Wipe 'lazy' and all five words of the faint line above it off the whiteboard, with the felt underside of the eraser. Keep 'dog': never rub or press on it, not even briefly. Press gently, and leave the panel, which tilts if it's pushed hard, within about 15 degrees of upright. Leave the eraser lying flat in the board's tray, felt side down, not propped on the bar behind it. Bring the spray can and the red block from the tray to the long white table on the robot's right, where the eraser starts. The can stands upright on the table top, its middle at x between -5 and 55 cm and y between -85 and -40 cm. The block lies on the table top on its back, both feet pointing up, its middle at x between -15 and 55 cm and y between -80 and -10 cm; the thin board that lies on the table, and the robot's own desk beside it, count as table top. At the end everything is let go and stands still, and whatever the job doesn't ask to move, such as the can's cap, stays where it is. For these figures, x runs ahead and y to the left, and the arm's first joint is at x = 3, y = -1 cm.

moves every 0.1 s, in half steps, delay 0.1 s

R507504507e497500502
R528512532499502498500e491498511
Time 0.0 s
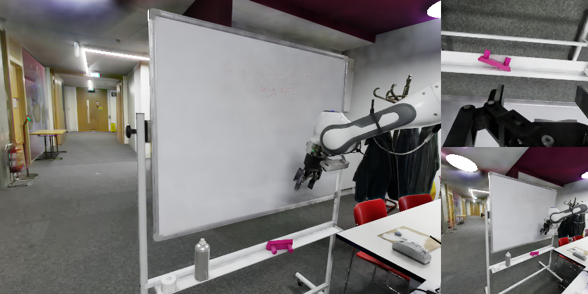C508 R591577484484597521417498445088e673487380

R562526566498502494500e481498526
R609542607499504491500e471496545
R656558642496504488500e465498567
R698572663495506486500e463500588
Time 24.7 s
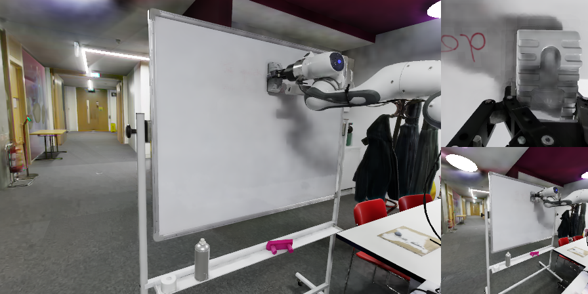C508 R563453541454503589411501454057e659489406

R446568480
R422542467
R429520473
R418502468
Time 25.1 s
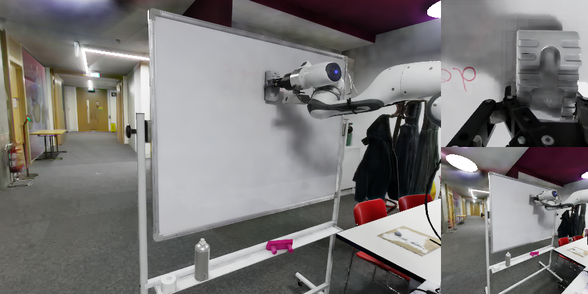C508 R557462537453504588412500453057e660489404

R412490470
R427484484
R417474483
R409466487
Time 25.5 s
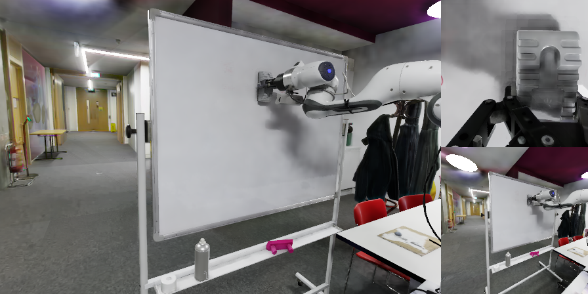C508 R548463532452506588412500452057e657489404

R422468494
R413464489
R406462489
R418468495
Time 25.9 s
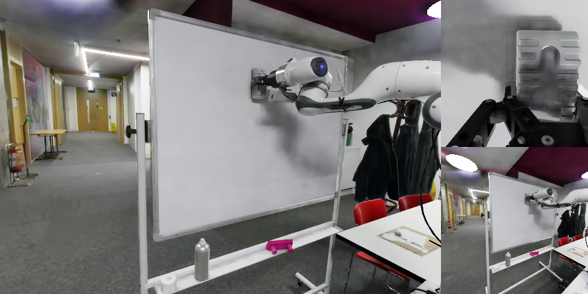C508 R540460528453506588412500453057e654490406

R407468490
R402468487
R415474495
R405478492e431534545
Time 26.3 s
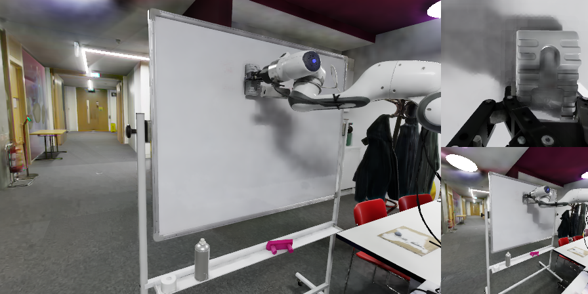C508 R533457524453505588412499453057e650492407

R386474486
R397480487
R395488484
R398490485
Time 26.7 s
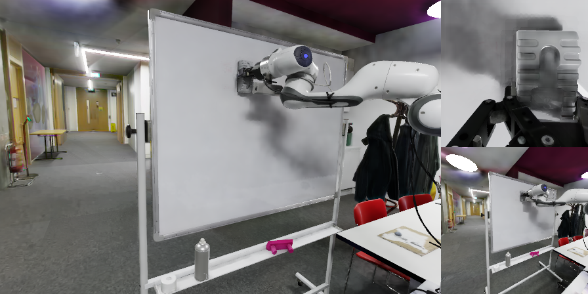C508 R523455520453505588412498453057e645494409

R415494492
R411496490
R417496488
R419496487
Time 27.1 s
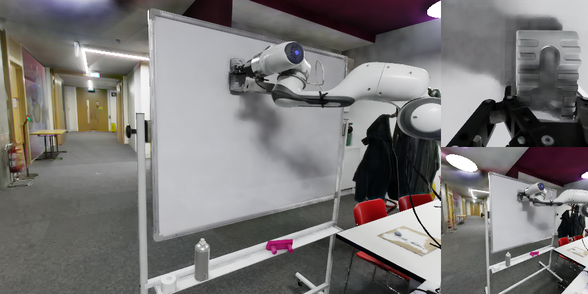C508 R515454515453505588412498453057e639496410

R432498495
R438498500
R446498500
R448500500
